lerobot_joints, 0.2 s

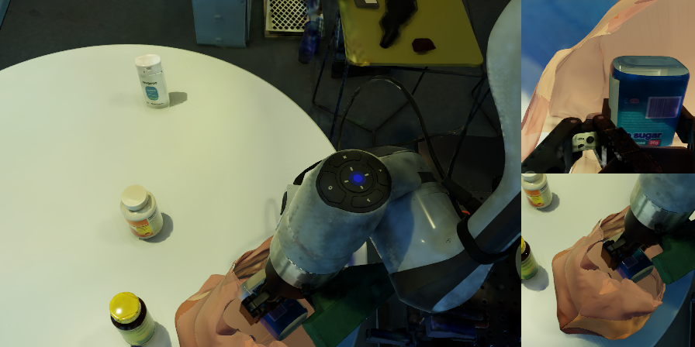R joints 6 8 6 -149 -15 168 73, 478 122 46, 23 2 -97, 69 70 17, 58. Camera 473 395 815, 4 -54 -84, -100 -7 0
{"j1.pos": 6.5, "j2.pos": 8.4, "j3.pos": 6.2, "j4.pos": -149.2, "j5.pos": -15.0, "j6.pos": 168.0, "j7.pos": 72.8, "grip.pos": 67}

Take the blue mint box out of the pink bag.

{"j1.pos": 6.2, "j2.pos": 0.9, "j3.pos": 8.4, "j4.pos": -151.7, "j5.pos": -10.1, "j6.pos": 163.3, "j7.pos": 69.4, "grip.pos": 21}
